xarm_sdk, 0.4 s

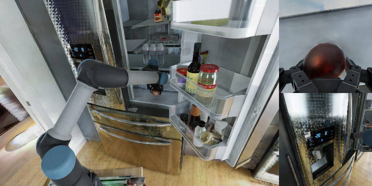R 789 -196 46, 8 -1 -100, -13 -99 0, 69. Camera -158 -469 705, 76 34 -55, 34 -93 -11
arm.set_servo_cartesian([789.2, -196.4, 45.9, -180.0, -4.9, -7.7])
arm.set_gripper_position(689)

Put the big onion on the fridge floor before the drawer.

arm.set_servo_cartesian([789.6, -196.6, 32.6, -180.0, -5.0, -7.7])
arm.set_gripper_position(849)
